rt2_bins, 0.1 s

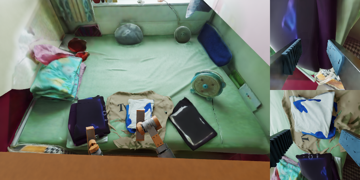R 406 -16 221, 51 0 -86, -86 -1 -51, 76. L 342 337 87, 45 42 -79, -82 -15 -55, 41. Base. Camera 61 0 1009, 61 2 -79, 3 -100 -1

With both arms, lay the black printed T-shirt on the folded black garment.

0 128 128 128 128 128 128 35 129 128 127 128 128 128 136 128 128 128
